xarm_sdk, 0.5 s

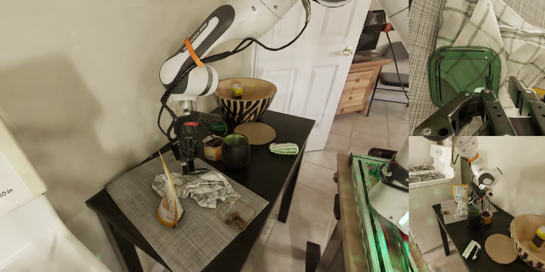R 579 104 68, -29 49 -82, 14 87 47, 26. Camera 282 573 542, 38 -76 -54, -91 -42 -4
arm.set_servo_cartesian([578.6, 103.7, 67.5, 150.3, -19.0, -178.7])
arm.set_gripper_position(253)

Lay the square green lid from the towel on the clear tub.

arm.set_servo_cartesian([574.9, 102.5, 60.4, 150.9, -19.0, -178.9])
